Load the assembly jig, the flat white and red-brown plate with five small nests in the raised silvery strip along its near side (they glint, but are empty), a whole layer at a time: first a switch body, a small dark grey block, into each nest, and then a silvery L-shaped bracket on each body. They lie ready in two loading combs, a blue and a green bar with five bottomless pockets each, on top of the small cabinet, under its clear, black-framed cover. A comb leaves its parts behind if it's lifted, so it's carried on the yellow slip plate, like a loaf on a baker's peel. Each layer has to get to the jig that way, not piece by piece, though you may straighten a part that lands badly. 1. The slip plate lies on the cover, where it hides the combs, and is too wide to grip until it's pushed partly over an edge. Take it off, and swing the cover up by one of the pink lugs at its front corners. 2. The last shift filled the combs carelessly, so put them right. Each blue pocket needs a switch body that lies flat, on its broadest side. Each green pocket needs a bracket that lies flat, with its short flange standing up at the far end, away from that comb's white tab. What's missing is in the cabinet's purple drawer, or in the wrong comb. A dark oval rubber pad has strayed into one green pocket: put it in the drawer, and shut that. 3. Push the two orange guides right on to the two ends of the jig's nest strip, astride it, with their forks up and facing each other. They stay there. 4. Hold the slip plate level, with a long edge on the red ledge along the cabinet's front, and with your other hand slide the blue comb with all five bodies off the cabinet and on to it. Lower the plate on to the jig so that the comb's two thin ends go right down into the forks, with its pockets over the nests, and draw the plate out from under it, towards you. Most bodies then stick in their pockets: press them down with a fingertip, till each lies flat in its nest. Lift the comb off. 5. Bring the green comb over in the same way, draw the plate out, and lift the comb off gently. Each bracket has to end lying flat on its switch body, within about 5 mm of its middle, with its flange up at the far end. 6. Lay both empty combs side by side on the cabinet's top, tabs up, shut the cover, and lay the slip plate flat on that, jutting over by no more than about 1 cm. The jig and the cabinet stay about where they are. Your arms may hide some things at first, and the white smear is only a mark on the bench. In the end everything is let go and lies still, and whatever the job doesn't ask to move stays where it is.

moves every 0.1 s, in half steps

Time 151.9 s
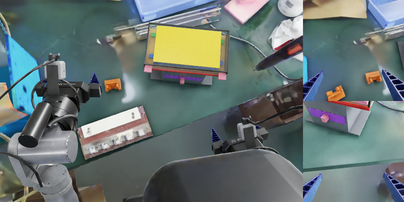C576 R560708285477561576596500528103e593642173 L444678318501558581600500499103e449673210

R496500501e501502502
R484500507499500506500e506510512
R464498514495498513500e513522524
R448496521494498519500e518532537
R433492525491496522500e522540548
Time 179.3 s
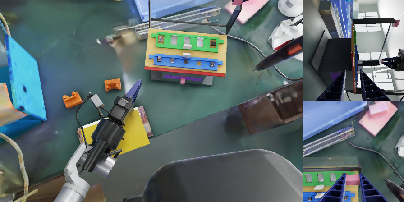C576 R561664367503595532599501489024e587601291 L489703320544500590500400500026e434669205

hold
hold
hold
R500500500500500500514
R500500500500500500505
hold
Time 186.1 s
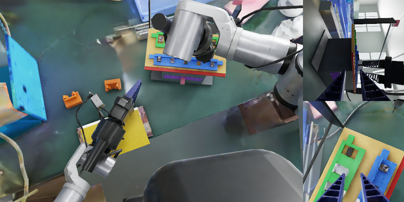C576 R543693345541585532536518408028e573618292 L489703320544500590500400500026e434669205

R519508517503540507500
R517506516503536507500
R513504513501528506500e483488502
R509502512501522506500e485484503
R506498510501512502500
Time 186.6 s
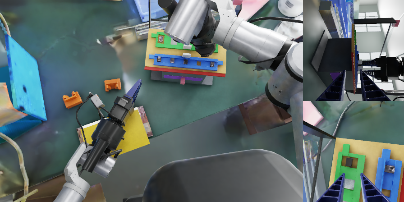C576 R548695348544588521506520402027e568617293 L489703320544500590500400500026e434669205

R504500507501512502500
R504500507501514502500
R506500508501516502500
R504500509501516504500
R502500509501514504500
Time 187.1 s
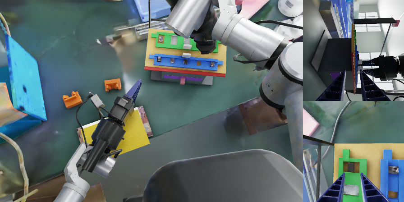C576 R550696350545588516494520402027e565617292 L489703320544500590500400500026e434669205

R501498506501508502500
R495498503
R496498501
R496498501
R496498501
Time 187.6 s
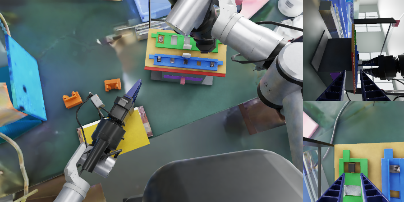C576 R550696350545588515491521403027e564617292 L489703320544500590500400500026e434669205

hold
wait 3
R503506505500502500494
R506512508500502500494
R507514506
R507512504
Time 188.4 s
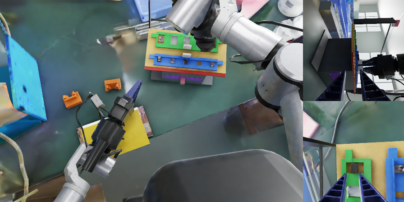C576 R550697352544589515490521403022e563618292 L489703320544500590500400500026e434669205

R506514501
R508514500
R509514498
R508514500
R508512500
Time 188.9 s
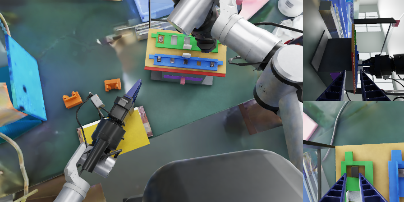C576 R551700352544589515490521403022e562619292 L489703320544500590500400500026e434669205

R505508497
R502504499
R502502499500500500494
R502502499500500500494
R502502499498500500489
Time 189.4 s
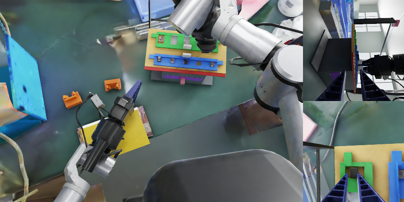C576 R551700352544589515490521403017e563619292 L489703320544500590500400500026e434669205

R502502499498500500491
R500500500500500500492
R500500500500500500494
R502500500500502500495
R502500500500502500495
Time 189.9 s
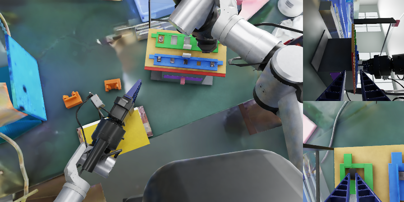C576 R552701352544589514489521403011e562619292 L489703320544500590500400500026e434669205

R498500500500500500504
hold
hold
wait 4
R500494500
R500488500
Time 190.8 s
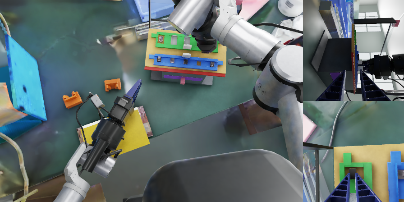C576 R551700352544589514490521403011e563619292 L489703320544500590500400500026e434669205

R500474500
R500462498500498500500
R495472495501482502500
R492488492503466505500
R491500486503460507500
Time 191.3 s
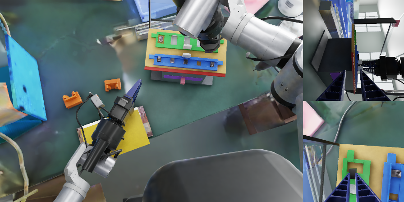C576 R550694351541589520501522402011e571616293 L489703320544500590500400500026e434669205

R490502483503460505500
R490502481503460505500
R490504481503460505500
R493502484503462505500
R492502482501460504500
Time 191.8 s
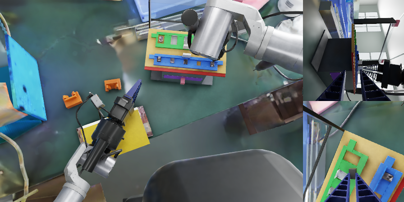C576 R547694347524590536537526411011e587615290 L489703320544500590500400500026e434669205

R492502482503460505500
R492504482503462505500
R492504482503462505500
R492502482503462505500
R494502480501462504500
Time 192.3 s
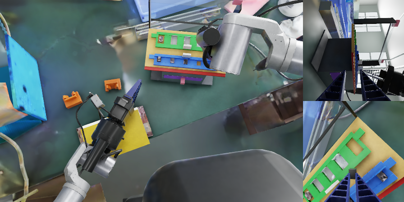C576 R544694343505590544564531430011e599613286 L489703320544500590500400500026e434669205

R492502482501462504500
R492502482503462505500
R492502482503462505500
R494504480503464505500
R494504480503464505500
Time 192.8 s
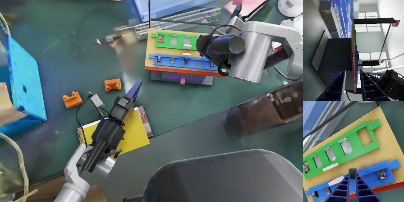C576 R540694339485588545583536457011e608610281 L489703320544500590500400500026e434669205

R494504480501462504500
R494502482501464504500
R500502492501480502500
R502504492501482502500
R496504489501474502500
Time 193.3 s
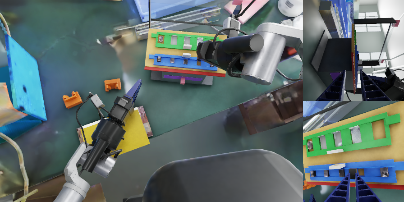C576 R538694335470586541590540481011e612609278 L489703320544500590500400500027e434669205

R502506492501478502500
R505510497500492502500
R507514497
R505514497
R502510499
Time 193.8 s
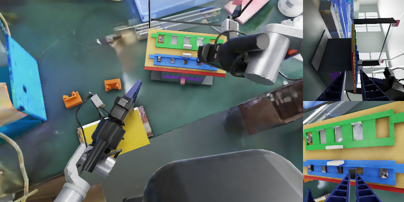C576 R538695334467586539590541487011e613609277 L489703320544500590500400500027e434669205

R502506499
R502504499
R502504499
R502504499
hold
hold
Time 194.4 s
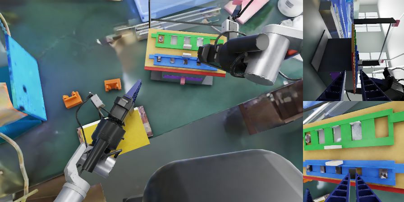C576 R538696334467586539590541487011e613609277 L489703320544500590500400500027e434669205

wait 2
R500504498503500497500
R500508498
R497512493501498496500
R501512494503500495500
R501510494
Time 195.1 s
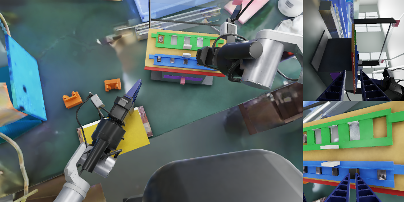C576 R538698334470586541592538488011e613611277 L489703320544500590500400500027e434669205

R500510492503500497500
R500506500
R498504500
R500502502
R501502504
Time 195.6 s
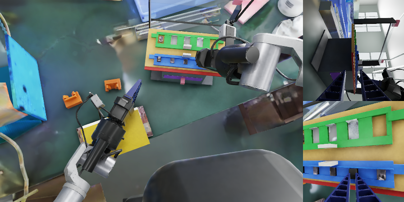C576 R538699334471586542592537488011e612611277 L489703320544500590500400500027e434669205

hold
R500502502
R500502500
R500502502
R502502500
R504502501
R506504499
R508504500
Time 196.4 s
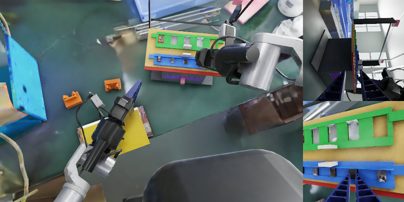C576 R538700334471586542592537489011e612612277 L489703320544500590500400500027e434669205

R506504499
R506504499
R506504499
R506504499
R506502499
R506502499
R506502499
R504502499
hold
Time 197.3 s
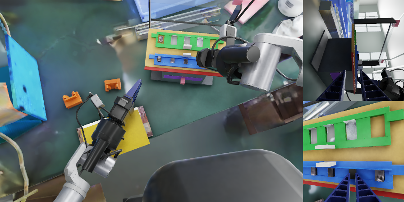C576 R539700334471586542592537488011e612612277 L489703320544500590500400500027e434669205

hold
hold
R500500500500500500514
R500500500500500500509
R500500500500500500506
hold
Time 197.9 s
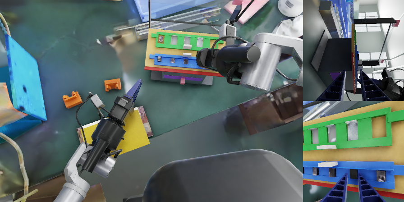C576 R539700334470586542592537489019e613611277 L489703320544500590500400500027e434669205

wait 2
R503490497
R505476497
R499466498
R487458501
R487470503
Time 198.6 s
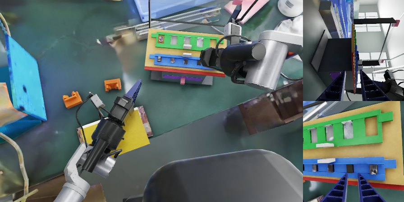C576 R542697333473587541593535487018e614609276 L489703320544500590500400500027e434669205

R487482505
R487488503
R487488503
R487488503
R491492504
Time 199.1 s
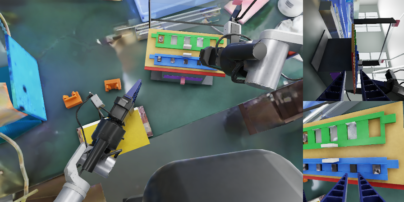C576 R541695333472586542592536488018e614608276 L489703320544500590500400500027e434669205

R493494503
R496496501
hold
hold
hold
R482504481506500485500 L510500519
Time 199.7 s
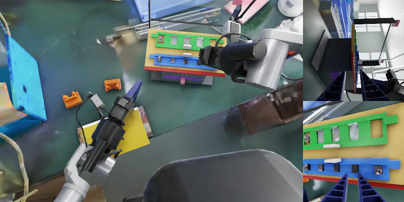C576 R540694333474586543593535488018e612609277 L490703321544500590500400500027e435669206

R463506465513502470500 L520500536
R444506448516498467500 L526498545
R452508450516498465500 L525500545
R457512455516498465500 L518500537500500500493
R460516460516498465500 L514502528500500500493
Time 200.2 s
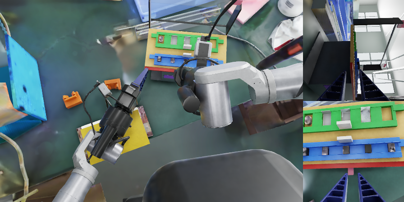C576 R529696323500583556599506490018e593617288 L495703331544500590500400500023e439671215

R473542475509498479508 L509502523498500500493
R486564491504500493508 L510500521
R503564497501502496505 L507500516
R500556498499500498505 L504500509
R505548505
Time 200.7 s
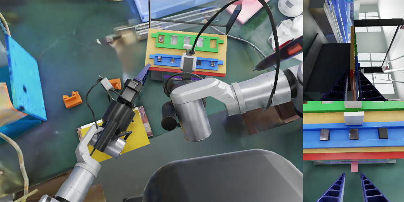C576 R526709321505581559600501490029e582625289 L497703334544500590500400500018e441671218

R505544505
R505536505
R503526503
R505520505500500498496 L500502500500500500491
R503518507 L500502500500500500491
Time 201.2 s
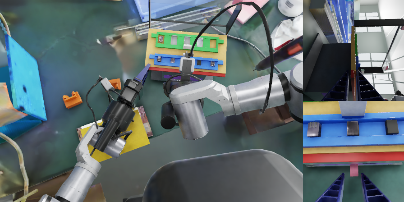C576 R526715322505581559599501490029e581628288 L497703334544500590500400500015e441671219

R504516507 L500500500500500500494
R503514505
R503512505
R503512505
R505512505
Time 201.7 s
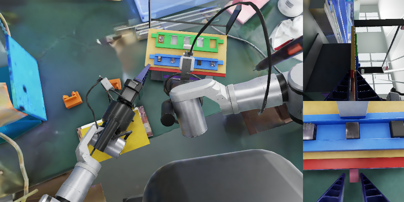C576 R526717324506581559599501490027e580629288 L497703334544500590500400500009e441671219

R503512503
R502508500500500500486 L500500498500500500490
R502504499500500500486 L500500498500500500490
R502504499499500498492 L500500500500500500492
L500500500500500500492
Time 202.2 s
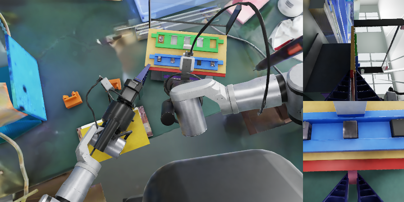C576 R527719325506581558599500490014e580630287 L497703334544500590500400500008e441671219

L500500500500500500492
hold
R500500500500500500486
R500500500500500500486
R500500500500500500487
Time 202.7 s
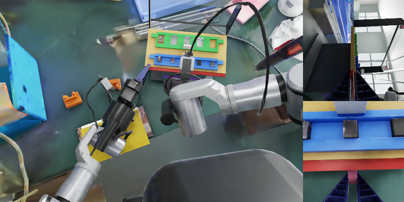C576 R527719325506581558599500490014e580630287 L497703334544500590500400500008e441671219

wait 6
R498500491
R497500485
R497500479
R497500477
R496500464
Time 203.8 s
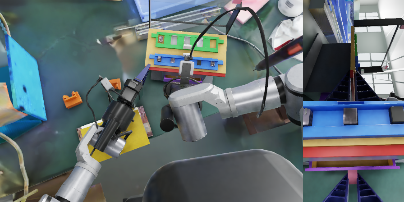C576 R526719320507581558599500490014e580631287 L497703334544500590500400500008e441671219

R496500456
R496500456
R496500462
R497500469
R498500483
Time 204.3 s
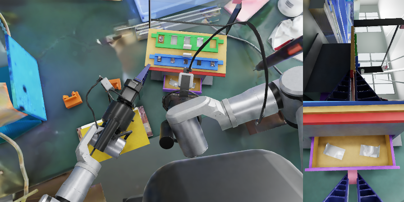C576 R526719312506581558599500490014e579633286 L497703334544500590500400500008e441671219

R497500485
R498500483
R498500483
R497500485
R499500485
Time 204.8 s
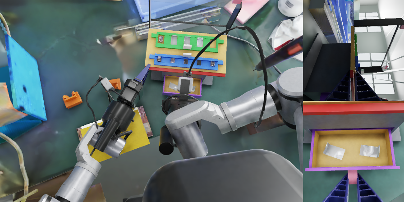C576 R525719309507581558599499490014e578634286 L497703334544500590500400500008e441671219

R499500487
R499500487
R498500489
R499500494
R499500494
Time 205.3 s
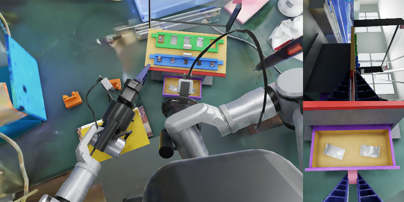C576 R525719307506581559599499490014e578635286 L497703335544500590500400500008e441671219

R499500494
R499500494
R499500494
R499500496
R499500496
R499502496
R499502496
R499500496
R499500496
R499502496
R499500496
R499500496500500500514
R499502496
R499502496
R503500503500500500490
R503500503500500500489
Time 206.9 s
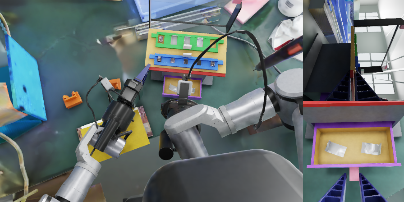C576 R524719306506581558600500490023e577635286 L497703335544500590500400500008e441671219

R503500503500500500493
hold
hold
hold
R500500500500500500514
R500500500500500500514
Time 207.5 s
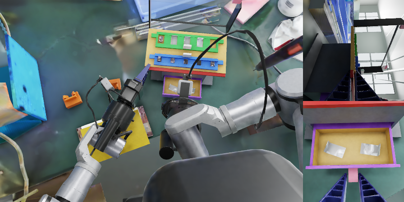C576 R525719307506581558599500490025e578635286 L497703335544500590500400500008e441671219

R500500500500500500509
hold
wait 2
R498482489
R499464479
R496444501502500500500
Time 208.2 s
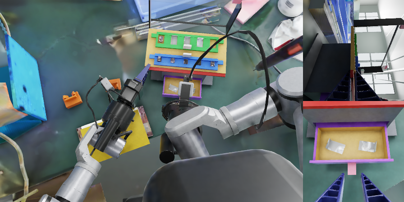C576 R525715304506581558600499490029e578633286 L497703335544500590500400500008e441671219

R498434526504500501500
R500426543508500502500
R502428544506500501500e505436522
R500456527e498454516
R495482513
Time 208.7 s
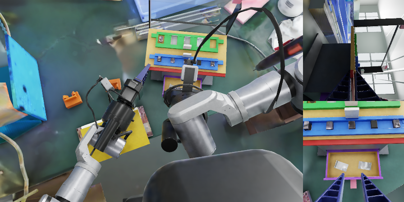C576 R525700312506579561599500490029e579622290 L497703335544500590500400500008e441671219

hold
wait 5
R493510504489508502500
R485518511478516505500
R479516520475518509493
R479518520473520508493
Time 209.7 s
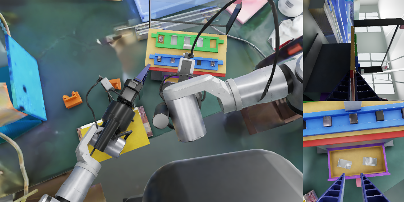C576 R522704313509588547598501480026e578622291 L497703335544500590500400500008e441671219

R479520518473520508492
R479520520473520510500
R484520517475518509494
R486516515480516506500
R487514511485514505500
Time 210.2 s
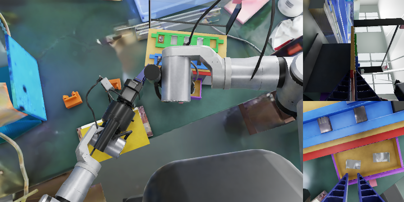C576 R518709317508596526594501465017e575624291 L497703335544500590500400500008e441671219

R494506509491508504500
R497506505491506502500
R495508503491506502500
R492508506491506502500
R493508504491506504500
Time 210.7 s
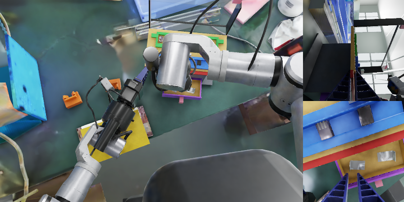C576 R516711318507598517592501460017e572625291 L497703335544500590500400500008e441671219

R492506506491508504500
R495506505491506502500
R497504503496504501500
hold
hold
